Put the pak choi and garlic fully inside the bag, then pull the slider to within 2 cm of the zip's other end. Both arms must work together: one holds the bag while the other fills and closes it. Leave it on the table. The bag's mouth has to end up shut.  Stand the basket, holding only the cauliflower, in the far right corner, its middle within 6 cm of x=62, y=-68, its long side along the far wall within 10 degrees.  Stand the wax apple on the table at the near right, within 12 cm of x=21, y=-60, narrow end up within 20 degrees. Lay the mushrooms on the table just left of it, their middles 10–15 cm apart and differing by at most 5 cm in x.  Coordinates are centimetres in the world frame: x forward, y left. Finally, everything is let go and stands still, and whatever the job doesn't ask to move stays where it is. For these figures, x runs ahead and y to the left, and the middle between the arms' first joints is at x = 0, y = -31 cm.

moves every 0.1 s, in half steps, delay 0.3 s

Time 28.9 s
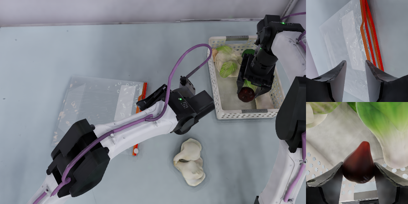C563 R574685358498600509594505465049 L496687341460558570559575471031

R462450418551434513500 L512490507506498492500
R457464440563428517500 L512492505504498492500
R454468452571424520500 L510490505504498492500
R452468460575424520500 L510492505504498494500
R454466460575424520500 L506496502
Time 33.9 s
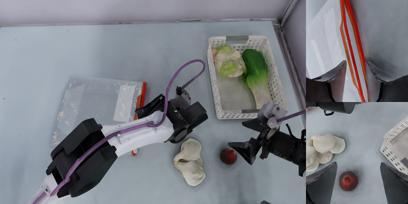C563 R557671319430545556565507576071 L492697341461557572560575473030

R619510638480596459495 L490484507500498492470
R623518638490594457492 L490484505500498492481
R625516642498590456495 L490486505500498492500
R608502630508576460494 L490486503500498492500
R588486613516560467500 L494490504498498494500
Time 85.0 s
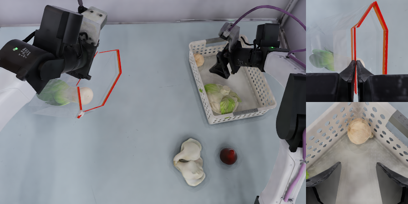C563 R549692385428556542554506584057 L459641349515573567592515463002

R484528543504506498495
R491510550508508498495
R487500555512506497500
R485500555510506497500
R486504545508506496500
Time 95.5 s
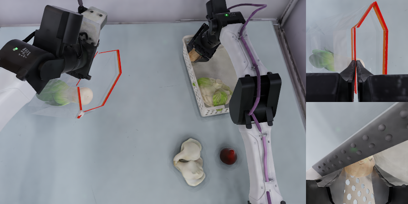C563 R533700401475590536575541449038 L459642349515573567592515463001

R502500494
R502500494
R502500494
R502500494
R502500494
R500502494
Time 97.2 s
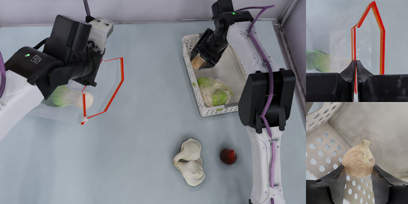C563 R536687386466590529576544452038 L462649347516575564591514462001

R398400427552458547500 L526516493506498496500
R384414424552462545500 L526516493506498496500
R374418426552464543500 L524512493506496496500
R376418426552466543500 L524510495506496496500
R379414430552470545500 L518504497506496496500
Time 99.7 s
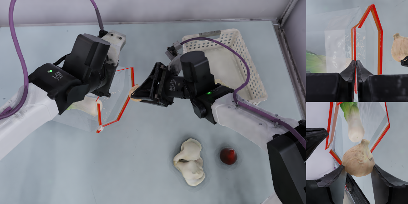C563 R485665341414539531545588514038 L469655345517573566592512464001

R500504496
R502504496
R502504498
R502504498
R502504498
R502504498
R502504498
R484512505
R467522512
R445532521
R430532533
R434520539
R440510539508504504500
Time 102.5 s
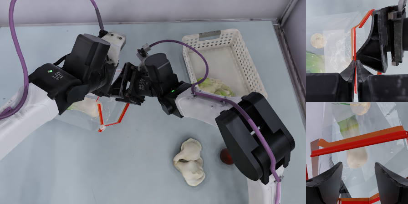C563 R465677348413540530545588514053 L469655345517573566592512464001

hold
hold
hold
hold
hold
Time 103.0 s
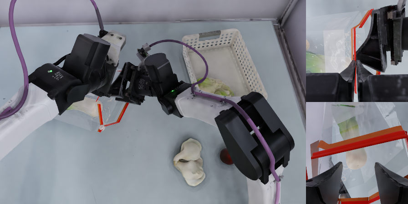C563 R465678348414540531546588514053 L469655345517573566592512464001

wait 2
R520490493
R539482484
R568468471
R594454457
R609438447496498502500
R609436439492496502500
R608446429478494499494 L504516498502500506500
R610464417464494494494 L508532496503500512500
R613476408450494491488 L512552493507500518500
R615484400440496491492 L512572491507498526500
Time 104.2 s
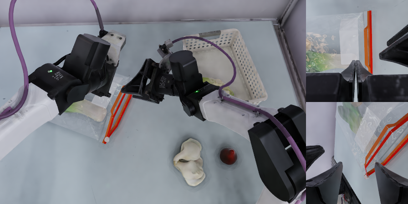C563 R483665345414538535545588514052 L469655345517573566592512464000

R614488394434496491489 L506580494508496530500
R612486392432494491494 L504578500510496533500
R589484402440494495493 L498574504512496535500
R568476413452492498500 L496570504514496537500
R538482426466490502500 L494566506516496539500
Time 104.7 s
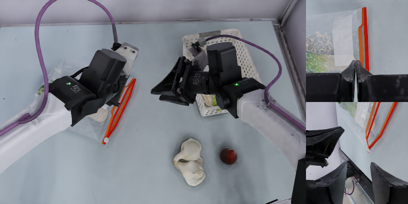C563 R504658337418549529549587491036 L474665342511572569590523463000

R517488437476490503500 L492564504518496543500
R505488450484490505500 L488558503518496541500
R500486460488492505500 L484552503516494539500
R500484466492494508500 L482534503512494531524
R500482470494494508500 L480520505509494522524
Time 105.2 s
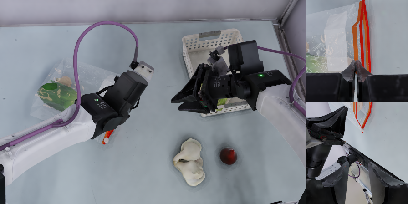C563 R513657330420556519552582476033 L477677342497566575583543465000

R499484476496496506500 L478512503505496516521
R501490482496496504500 L478510499503496512500
R501500490 L478514497499496512500
R500506496 L478516495499496512500
R502506502 L482514495497498512500
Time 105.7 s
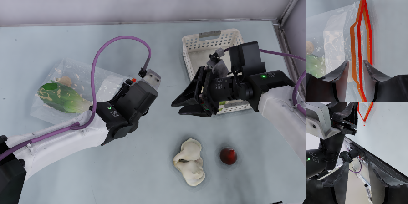C563 R513654327418554516550583476033 L478679343493562578580550468023

R502506504 L486512495497498510500
R502506504 L492510498498500506500
R500506504 L497496482
R500506502 L500482468
R500506502 L500472452
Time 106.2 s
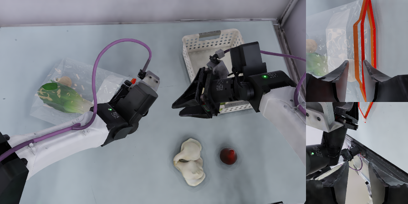C563 R513654326417554515550583475033 L475680343489561578578554469023

R500506502 L501462438502502500500
R500506502 L488470421510502501500
R500506502 L477482409518504503500
R500504502 L467500402522504507500
L471504408526504505500
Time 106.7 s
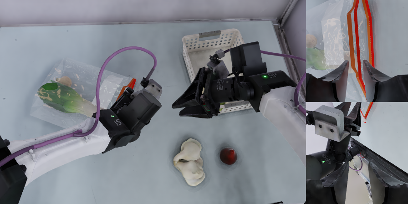C563 R513654326417554515550583475033 L476680334488562578574557466023

L476498417530504502505
L478498419532504498505
L478498419532502498505
L478500419532502496500
L481496435528500495500
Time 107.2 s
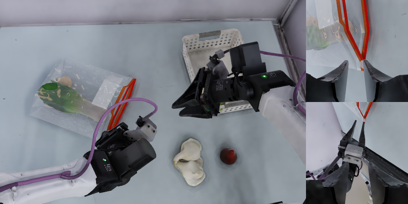C563 R513655326417554515550583475033 L467687311489551585561571465028

L479496447524498493500
L483488473518494491500
L485486489512492491500
L488484499508492492500
L492486502504492494500
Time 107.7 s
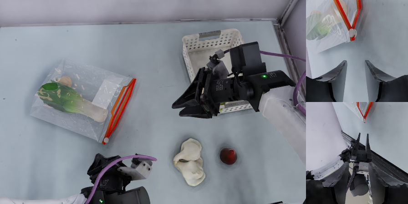C563 R513655326417554515550583475033 L465689299493540591558576471029

L492488502504494496500
L494488500502496496500
L498488502
L500490502
L502492502
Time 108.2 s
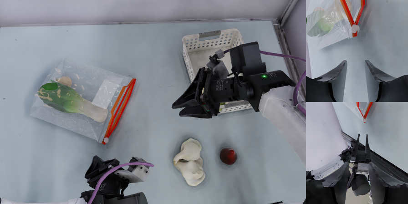C563 R513654326417554515550583475033 L464689299491538592559576474029

L502496502
hold
L504498500
L504498500
L504498500
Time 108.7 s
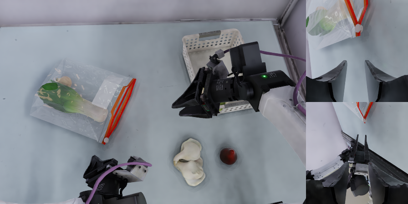C563 R513654326417554515550583475033 L463688299491538592560576475029

L504498502
L504498502
L506498500
L506498500
L506498500
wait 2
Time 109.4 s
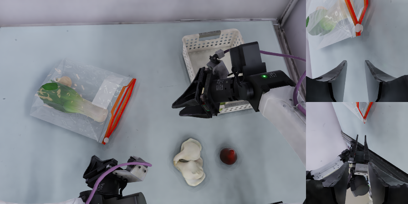C563 R513655326417554515550583475033 L464688299491538592561576475029

hold
L503510516
L506520532500498500500
L508528548
L505540554498498504500
L504542546
L502542536496506504500
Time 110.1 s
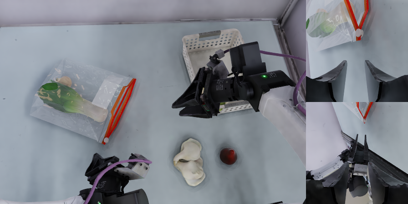C563 R513655326417554515550583475033 L465687303490536593563574478029

L498538530494508504500
L497536526494508504500
L497532518494508504500
L498530506494508504500
L496528498492508504500
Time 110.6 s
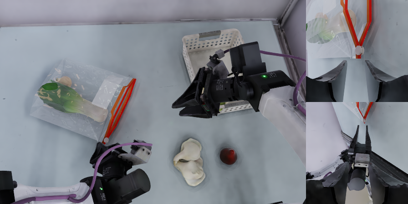C563 R513655326417554515550583475033 L466690312487535593563575481029

L492528496492506506500
L490530494492506506500
L490528494492504506500
L490526494494504506500
L494516496496502504500
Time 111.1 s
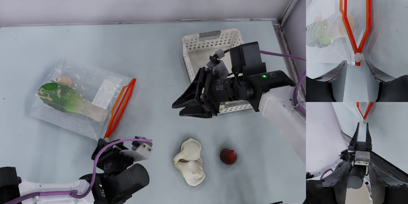C563 R513655326417554515550583475033 L466691313489535593563575480029

L496508498
hold
hold
hold
hold
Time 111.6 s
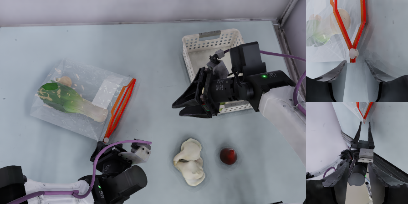C563 R513655326417554515550583475033 L465694312490538592561575476029

L500500504500500500496
L500498506
L500500506500500500492
L500500504500500500494
hold
hold
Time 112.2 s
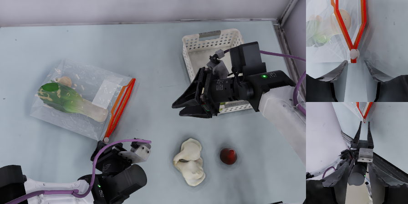C563 R513655326417554515550583475033 L465694313489537592561575477025

hold
hold
hold
hold
hold
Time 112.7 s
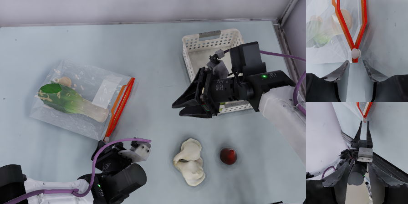C563 R513655326417554515550583475033 L465694313489537592561575477021

hold
hold
L500500500500500500494
L500500500500500500494
L500500500500500500495
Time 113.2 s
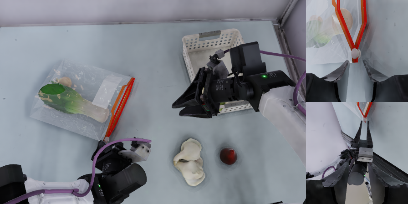C563 R513655326417554515550583475033 L465694313489537592561575476020

hold
hold
hold
hold
hold
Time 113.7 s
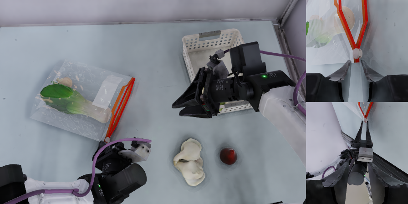C563 R513655326417554515550583475033 L465694313489538592561575476015

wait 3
L500500500500500500495
L502500500500500500495
L502500500500500500495
hold
L502498502
hold
hold
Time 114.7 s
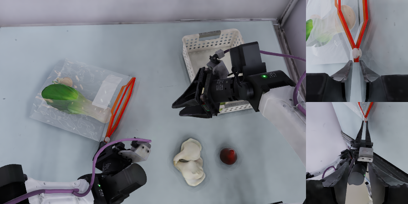C563 R513655326417554515550583475033 L465694313489538592561576476009

L502498502
L504498504
L504498504
L504498504500500498491
L504498502500500498491
L506498502500500498494
L506498502
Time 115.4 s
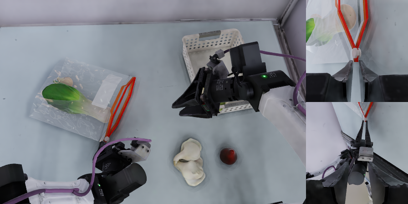C563 R513655326417554515550583475033 L465694313489538592561576476007

L506498502
L506498500
L506498500
L504498500
hold
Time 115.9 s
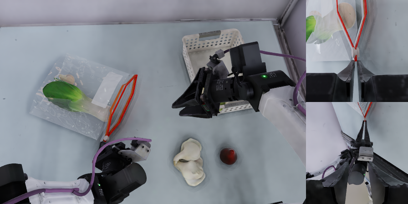C563 R513655326417554515550583475033 L465694313489538592561576476004

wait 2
R476496509 L498482504
R453494518 L494464508
R420488534 L489442511
R396478547 L485422513
R383462562506504502500 L483412515
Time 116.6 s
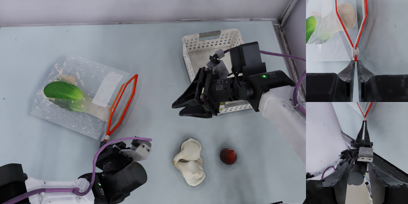C563 R511655326418555514550582474033 L465693314489538592561576476004

R379456566510508505500 L481414513
R379466550505506510500 L477420513500502508498
R378480532501502514500 L477422511499502510498
R382494506497496520500 L475422511499502510498
R380502488497492524500 L477420511500502508499
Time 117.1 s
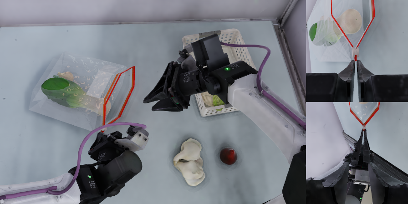C563 R490655331418556510552581474033 L464679317490538592564573477003

R391500486499492524500 L477426511500502508499
R400500489501492524500 L480432509500502508499
R420506498499496518500 L484454503500502508499
R434508505501498514500 L488474499500502508499
R456496508501500510500 L490486497500502508499
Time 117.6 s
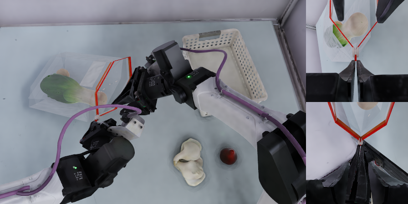C563 R468661327413549502547584473033 L461665320490538592564573477002

R469482510505502510500 L490490497
R481472513508502508500 L492488500
R485470513508502508500 L492486500
R487474511508502506500 L494488500
R487474511508502506500 L494488500
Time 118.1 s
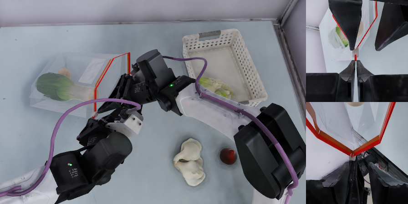C563 R463664327412547500545584471033 L461664320490539592561575475002

R487476511508500506500 L498494500
R490478509506500504500 L498496500
R492482508504500504500
R496494502
hold
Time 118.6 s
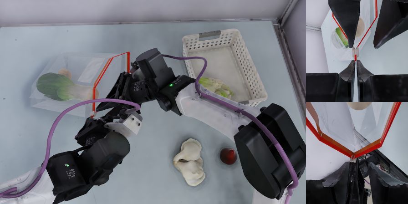C563 R462662328411545501543586472033 L460663320490538592561575475002

R502506498
R502506498
R502506498
R502506498
R502506498
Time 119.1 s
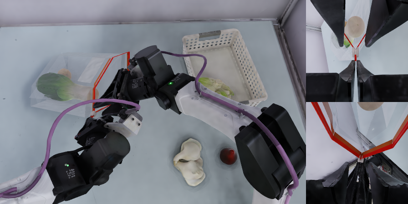C563 R461660328410544502542587473033 L460663320490538592561576476002

R502506500
R502506500
R502506500
R502506498
R502506498
R502506498
R496508496492498502500
R490512494484496503500
R482514493484494505500
R478508491486494507500
R472492491494494508500
R470488494500496508500 L504500502
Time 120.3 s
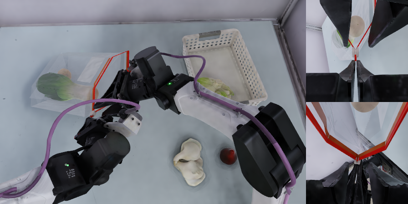C563 R461664328411545500543585469033 L460663320490538592561576476002

R474488495502496506500 L506500502
R478488495502496506500 L510500503500502494499
R482488493502496504500 L510500503500502494499
R484488493 L510500503500502494499
R484490493502496504467 L510500503500502494499
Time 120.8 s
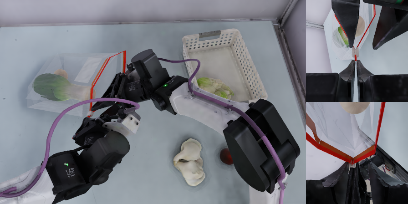C563 R458665328410543498541585466033 L458663320487538592559577477002

R484488493502496504467 L510500503500502494499
R488496491500496502479 L510498503
R495506488498496498492 L508498502
R495506490498496498492 L508498502
R495504486498494498492 L508498502
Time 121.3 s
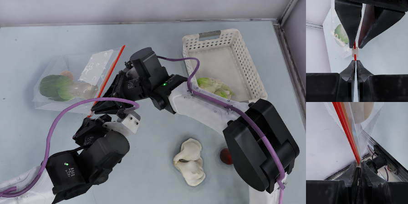C563 R457662329409541498539586467009 L458663320487538592560577476001

R499494486500494500492 L504498500
R504484494 L496506498
R511480511 L490512494496500508500
R511480511 L490510494496500508500
R510480506 L490510494496500508500
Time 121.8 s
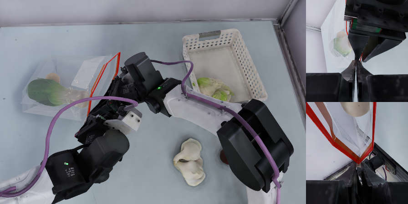C563 R455666326410543496542584467009 L461661321490537593564574478000

R506482504 L490510494496500508500
R504484504 L490510495496500508500
R502484506 L492508496498500508500
R502486506 L492508496498500506500
R502486506 L492508496498500506500
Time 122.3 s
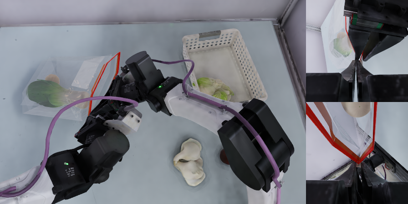C563 R456665326410543494542584467009 L460662321490537592563574477000

R502486506 L492508496498500506500
R502486506 L492508498498500506500
R500486506 L492508498
R500488506 L492506498
R500488506 L492508498
R500488506 L492508498
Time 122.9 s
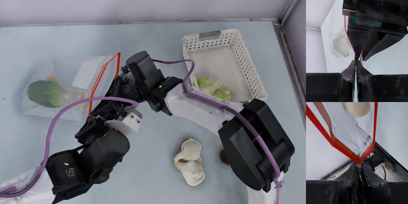C563 R456665326410543494543584467009 L461662320490537592563574477000

R500488504 L492508498
R500490504 L492508498
R500490504 L492508498
R500492502 L492508496
R500492502 L494508496
R500494502 L494508496
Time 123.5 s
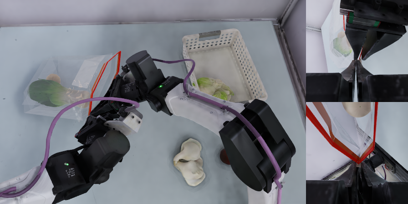C563 R456665326410543495542584467009 L461662320491537592563574477000

R500494502 L494506498
R500494500 L494506498
R498494500 L496506498
R500494500 L496506498
R500494502 L496506498
R500494500 L496506498
R498496500 L496506498
R498494500 L496506498
R500494500 L496506498
R500496500 L496506498
R500496500 L496506498
L496506498
L496508498
L496508498
L496508498
L496508498
L496508498
L496508498
L496510498
L496510498
L496504492496500502515
L497500486496500504515
L495500480496500504521
R500510494 L493496480498498500509
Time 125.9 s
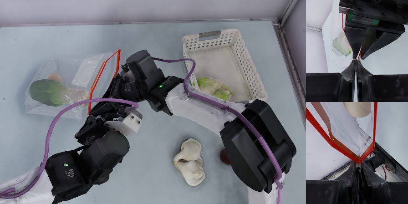C563 R456664327410542496541585468009 L461661320491536593563574478001

R492532492494500492492 L505488486503500490505
R492556492493500486492 L515474489507502482507
R494564494491502484492 L520464493511502477507
R496564498491502484492 L520462495513500475505
R496560498491502484492 L524462499513500477500
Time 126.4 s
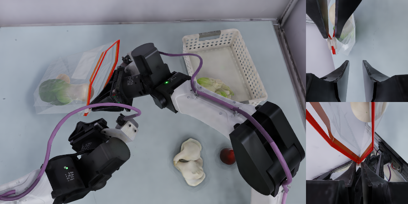C563 R457655328406535497535589471009 L455666315485542590553580472023

R500548500493504486492 L526464505513500477500
R502526502498504492492 L528464509513500477500
R502502504 L527462511515498477500
R502494502 L529462512515498477500
R502492502 L529462512515500477500
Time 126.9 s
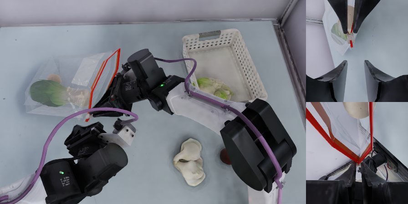C563 R456664327409542495541585466009 L454666313485542589553579471027

R500492500 L529464512513500477500
R500492500 L525464513513500479500
R500492500 L523470513511500483500
R500492500 L519476511509500486500
R500492500 L516482509504500492500
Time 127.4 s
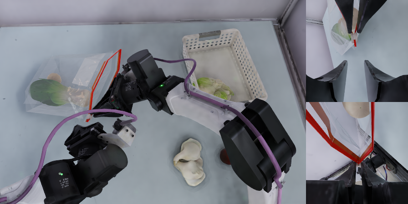C563 R456664327410542496541585467009 L455664313487540591557578474027

R502494500 L508492504
R500494500
R500494500 L498506498
R500492500 L498508498
R502494500 L496508498
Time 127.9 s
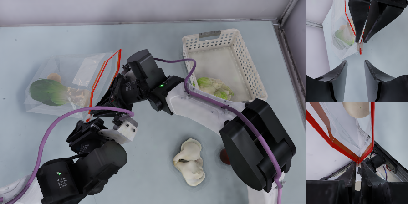C563 R456664327410542496541585467009 L458660315489537592562575477027

R502496498 L496508498
R502496498 L498508498
R500496500 L498508498
L498506498
L496506498
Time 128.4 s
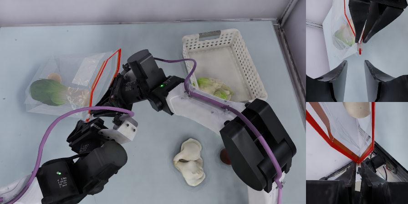C563 R456664327409542496541585467009 L458660315489537592562575477027

L496504498
hold
hold
L496510506
L494516510
